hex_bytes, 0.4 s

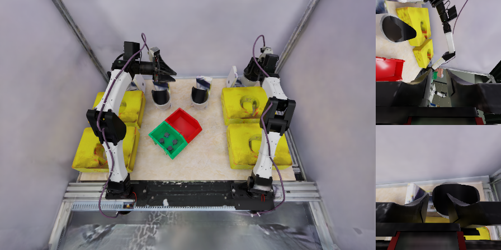R 352 710 784, -12 39 91, 97 25 2, 46. L -85 533 561, 96 25 15, 26 -96 -4, 36. Camera 857, -3 87 49, 100 3 0

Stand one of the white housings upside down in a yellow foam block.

80B80C7FD80080080072180080080080080080093A
